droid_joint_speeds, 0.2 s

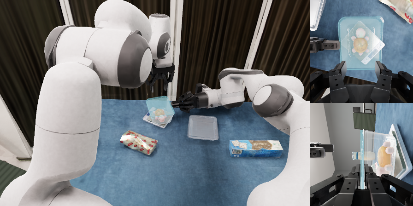R joints -19 77 31 -63 51 92 -86, 649 0 86, -26 96 0, 0 0 -100, 7. L joints -18 30 4 -95 -2 124 106, 654 77 179, 0 0 -100, -27 96 0, 50. Camera -201 48 824, 76 4 -65, 5 -100 -1

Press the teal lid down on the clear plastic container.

[0.00, 0.00, 0.00, 0.00, 0.00, 0.00, 0.00, 1.00, -0.02, 0.05, -0.02, -0.22, 0.00, 0.27, -0.03, 0.88]
